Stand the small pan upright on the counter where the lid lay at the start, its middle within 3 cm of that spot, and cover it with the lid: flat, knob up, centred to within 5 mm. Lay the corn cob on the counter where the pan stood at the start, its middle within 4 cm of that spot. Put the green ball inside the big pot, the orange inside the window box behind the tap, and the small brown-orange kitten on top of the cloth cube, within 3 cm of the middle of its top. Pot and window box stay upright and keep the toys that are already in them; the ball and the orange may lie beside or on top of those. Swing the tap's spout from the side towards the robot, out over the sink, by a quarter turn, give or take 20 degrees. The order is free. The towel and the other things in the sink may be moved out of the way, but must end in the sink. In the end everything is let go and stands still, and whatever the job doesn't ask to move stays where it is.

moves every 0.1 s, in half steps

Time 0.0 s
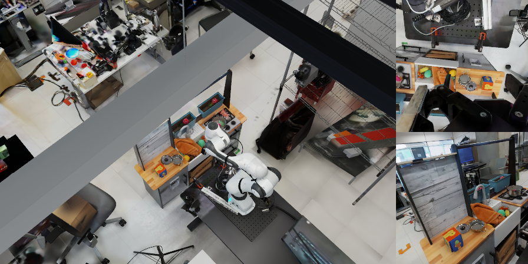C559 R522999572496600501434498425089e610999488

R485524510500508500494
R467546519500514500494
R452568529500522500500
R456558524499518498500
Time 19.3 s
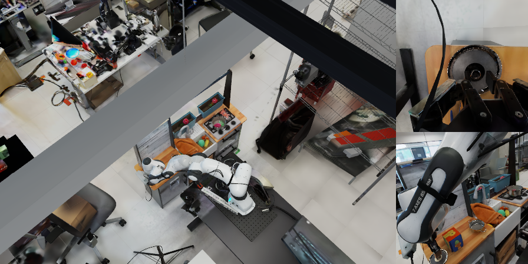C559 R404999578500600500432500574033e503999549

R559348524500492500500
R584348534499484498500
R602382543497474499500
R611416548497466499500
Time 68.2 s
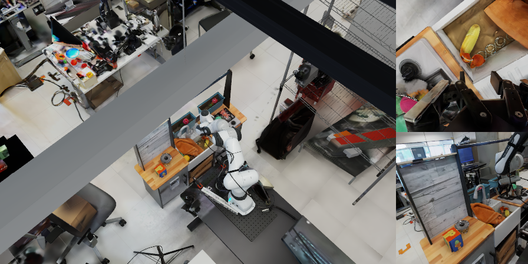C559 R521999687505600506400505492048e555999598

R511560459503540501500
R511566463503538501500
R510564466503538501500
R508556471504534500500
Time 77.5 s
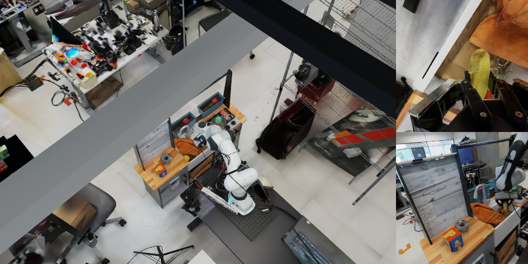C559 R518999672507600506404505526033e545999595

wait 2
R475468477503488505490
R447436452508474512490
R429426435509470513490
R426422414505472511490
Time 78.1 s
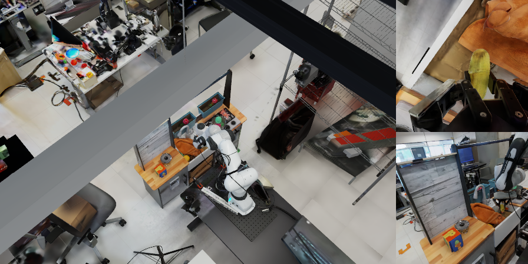C559 R510999670502599512402500517033e544999593

R432426409504476509490
R458442425503484505490
R463456425500488504490
R461464426499490503490
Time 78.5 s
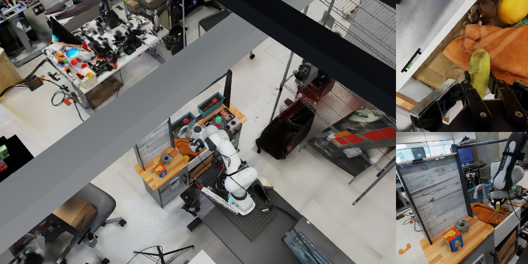C559 R500999661498599514400497509033e539999589

R457470427501492502490
R446474422
R440480420
R449482429
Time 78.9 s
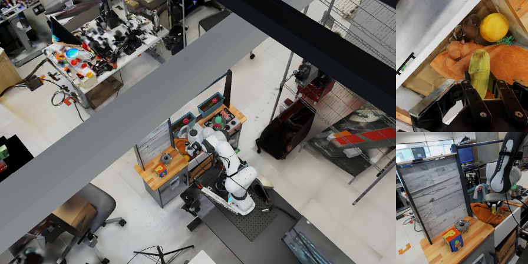C559 R489999652497599515400496505033e534999584

R448484432
R449486434
R463486444
R460488442
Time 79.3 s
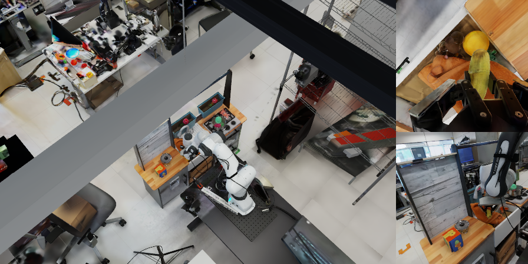C559 R480999644497599515400496504033e528999579

R455490440
R470490453
R466492450
R463494447
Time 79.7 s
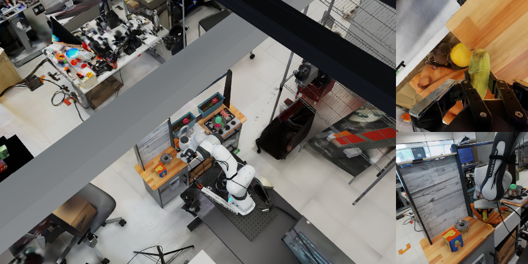C559 R472999637496599516400496504033e523999575

R459496444
R454496443
R455498446
R461500453
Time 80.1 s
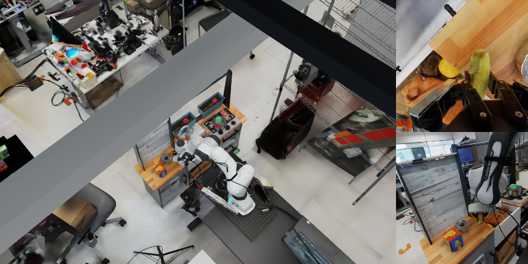C559 R464999629496599516400495504033e519999570

R476500470
R481506476
R484512481
R488512486
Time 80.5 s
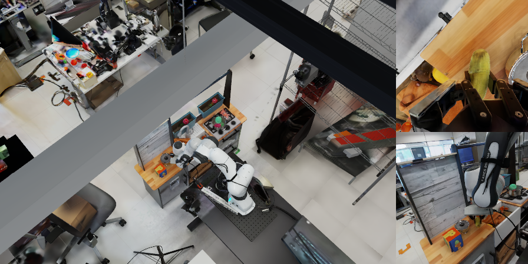C559 R460999625496599516400495504033e517999567

R491518487
R495520489
R496522491
R497518495
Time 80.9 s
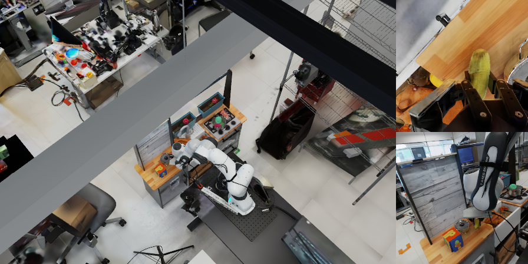C559 R458999624496599516400495504033e516999567

R500518496
R501518497
R501516497
R501514497
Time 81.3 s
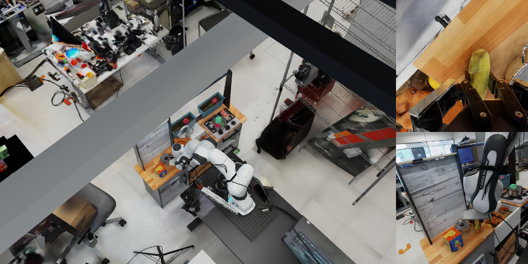C559 R458999624496599516400496504033e515999567

R501512497
R501508497
R501506497
R501504497
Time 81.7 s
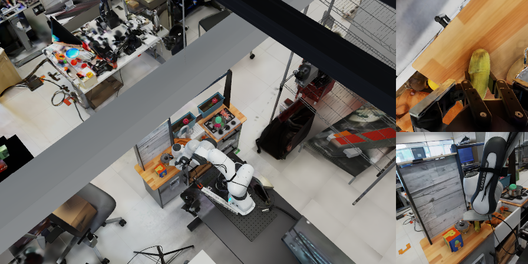C559 R458999624496599516400496504033e515999567

hold
R503502496
R503502496
R503502496
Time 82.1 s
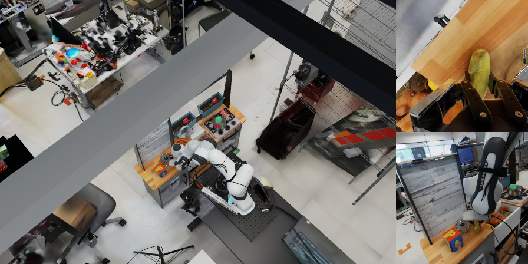C559 R458999624496599515400495506033e515999567

R503502496
R503502496
hold
hold
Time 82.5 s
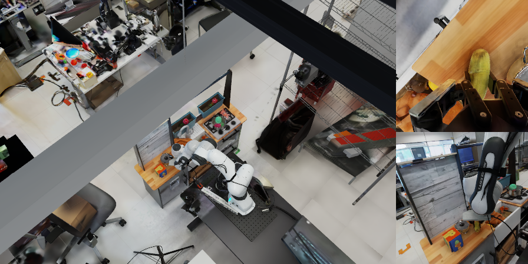C559 R458999624497599515400496507033e514999567

hold
hold
hold
hold
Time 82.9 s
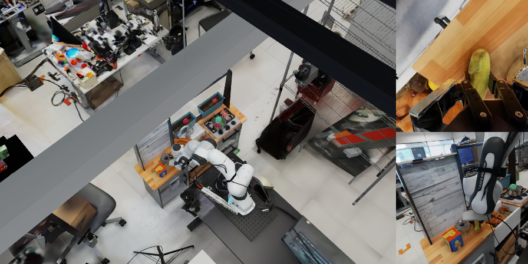C559 R458999624497599515400496506033e514999567

R502500499500500500515
R502500499500500500515
R502500499500500500515
R500498500501500502508
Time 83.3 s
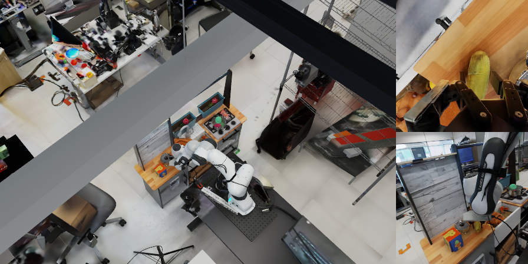C559 R459999623498599514400497506048e514999567

R500466500
R500434500501496502500
R512414523506484499500
R529404544509472496500
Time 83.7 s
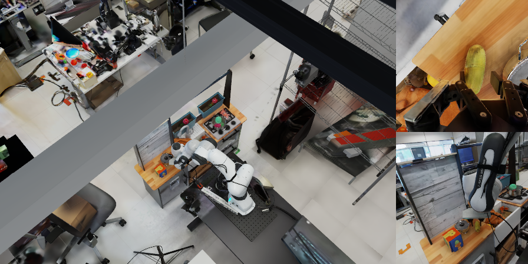C559 R457999626496599516400496502048e515999566

R554418558513462491505
R571440563514456488505
R563462540509466491500
R563476538510466493500
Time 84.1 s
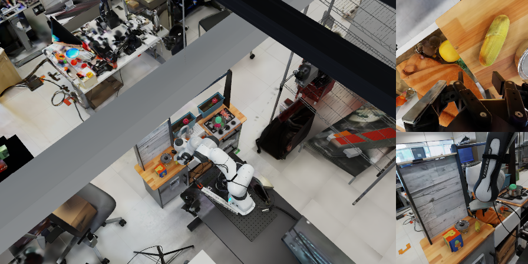C559 R465999636498598521401502484053e518999568

R563480542513460494500
R548480530511468495500
R554480536513466494500
R556480541513462494500
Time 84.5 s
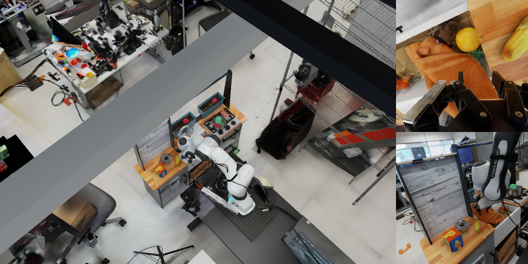C559 R473999643499596527406508468053e520999570

R545480531511468495500
R554482538510466493500
R559484542512462492500
R547486532511468495500
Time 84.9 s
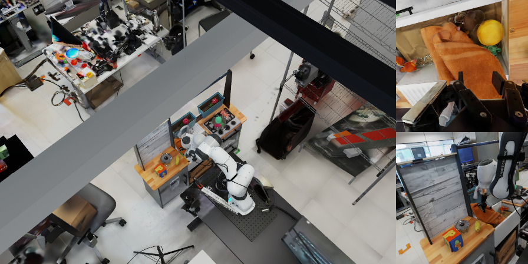C559 R481999650500595532413516454053e522999572

R552490537512464492500
R556496541511460490500
R542498531510468493500
R549504536510466493505
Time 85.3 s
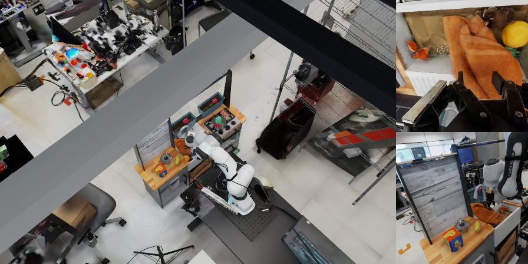C559 R489999657501593537422524442053e523999574

R554506540511462490505
R539506530509468491500
R545510536511466490500
R546514544512460488500
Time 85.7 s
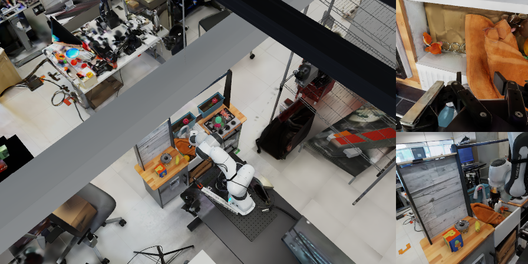C559 R497999663501591542434532432058e523999575

R554522554514454484500
R557530561515452481500
R553542561515452481500
R547552559514452479500
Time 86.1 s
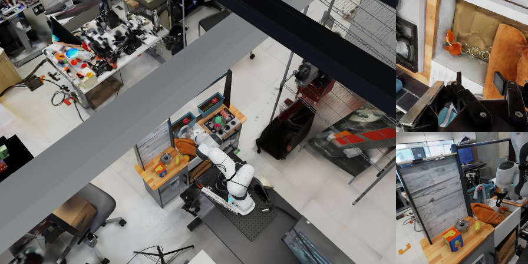C559 R508999672502588548453543423058e523999577

R527542540511464486500
R524546539511464486500
R522546540511462486500
R518538536509466487500
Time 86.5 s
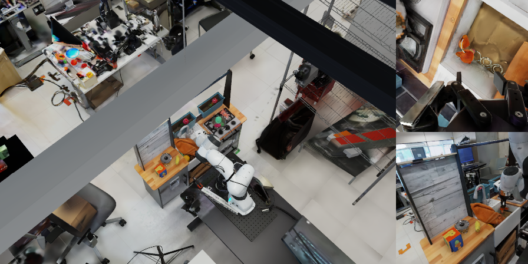C559 R514999678502585553470551419058e521999578

R512544534507474492500
R504544530504480496500
R498540528504484498500
R496536524502486499500
